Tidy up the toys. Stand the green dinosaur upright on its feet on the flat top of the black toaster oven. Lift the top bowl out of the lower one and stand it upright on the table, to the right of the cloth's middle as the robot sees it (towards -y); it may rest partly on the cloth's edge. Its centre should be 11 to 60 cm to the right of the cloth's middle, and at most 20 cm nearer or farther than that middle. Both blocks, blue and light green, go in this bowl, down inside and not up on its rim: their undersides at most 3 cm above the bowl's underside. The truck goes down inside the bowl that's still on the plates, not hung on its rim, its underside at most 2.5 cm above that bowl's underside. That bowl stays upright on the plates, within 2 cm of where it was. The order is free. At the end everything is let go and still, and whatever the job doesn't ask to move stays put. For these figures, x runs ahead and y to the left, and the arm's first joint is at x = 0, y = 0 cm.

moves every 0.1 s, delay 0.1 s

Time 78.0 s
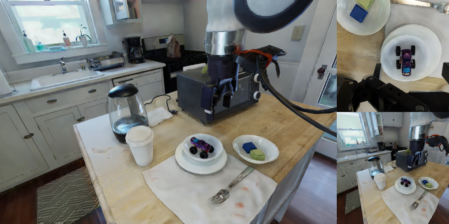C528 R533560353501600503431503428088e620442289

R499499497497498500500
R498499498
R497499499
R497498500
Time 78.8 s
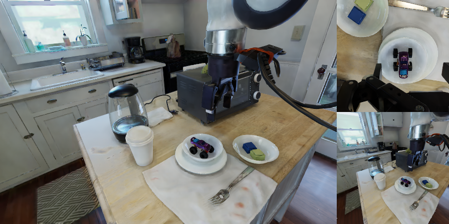C528 R533559352500600500433501426088e621442289

R499502501
R499502501
hold
hold
hold
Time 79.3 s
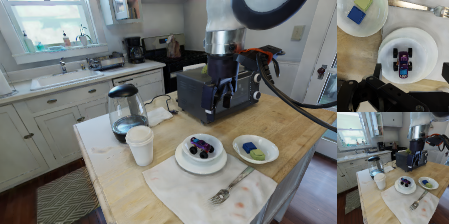C528 R533560352500600500433500426088e620442289

hold
hold
hold
hold
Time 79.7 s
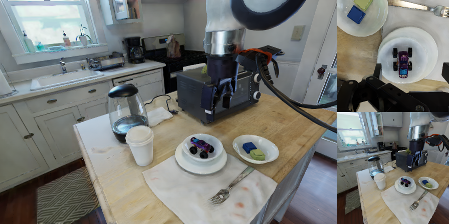C528 R533560352500600500432500426088e620442289

hold
hold
hold
hold
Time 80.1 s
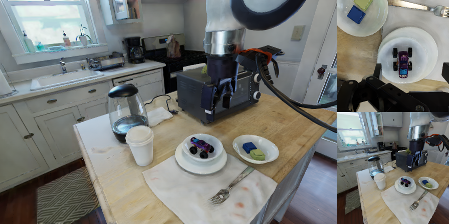C528 R533560352500600500432500426088e620442289

hold
hold
hold
hold
